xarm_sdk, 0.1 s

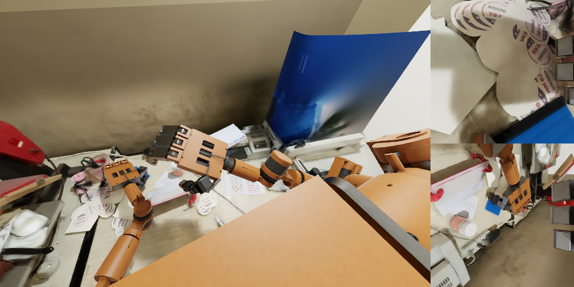R 373 -13 328, 25 25 -94, -96 -4 -27, 88, tips -131 -41 141, -191 -138 125, -170 -170 123, -143 -195 110. L 601 241 24, -28 14 -95, 40 92 2, 99, tips -126 43 142, -202 166 111, -165 185 118, -136 209 109. Base. Head -25 48. Camera 83 -25 783, 59 -27 -76, -42 -91 0
right.set_servo_cartesian([372.9, -13.3, 328.3, -164.1, 13.1, -84.0])
right.set_gripper_position(654)
right.move_thumb(-131.4, -40.5, 141.0)
right.move_index(-191.0, -138.4, 125.4)
right.move_middle(-170.0, -170.5, 123.0)
right.move_ring(-143.4, -195.4, 109.9)
left.set_servo_cartesian([600.6, 241.2, 24.2, 179.0, -18.3, 156.6])
left.set_gripper_position(696)
left.move_thumb(-126.5, 42.6, 141.8)
left.move_index(-202.5, 166.0, 110.9)
left.move_middle(-164.7, 185.3, 118.2)
left.move_ring(-135.9, 209.1, 108.9)
base.move(0.0, 0.0, 0.0)
head.move(-25.1, 48.1)

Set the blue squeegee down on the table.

right.set_servo_cartesian([372.8, -13.4, 328.2, -164.0, 13.1, -84.0])
right.set_gripper_position(647)
right.move_middle(-170.1, -170.5, 122.9)
right.move_ring(-143.4, -195.4, 109.8)
left.set_servo_cartesian([599.7, 241.8, 25.1, 179.0, -18.6, 156.5])
left.set_gripper_position(690)
left.move_thumb(-127.0, 42.5, 141.8)
left.move_middle(-164.2, 184.8, 118.3)
left.move_ring(-135.7, 208.9, 109.0)
base.move(-0.1, 0.0, 0.0)
head.move(-25.2, 48.1)
